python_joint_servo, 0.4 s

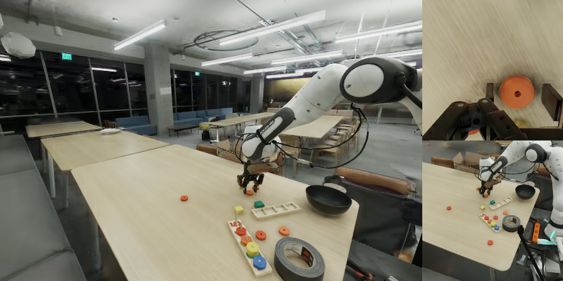R joints -11 27 -2 -111 1 139 16, 610 -131 15, -1 1 -100, 49 87 0, 52. Camera 201 562 488, 68 -69 -25, -71 -70 -1
arm.servo_j([-0.190, 0.478, -0.026, -1.935, 0.014, 2.428, 0.285])
arm.gripper.move(0.052)

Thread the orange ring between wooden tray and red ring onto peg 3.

arm.servo_j([-0.190, 0.476, -0.026, -1.946, 0.014, 2.447, 0.286])
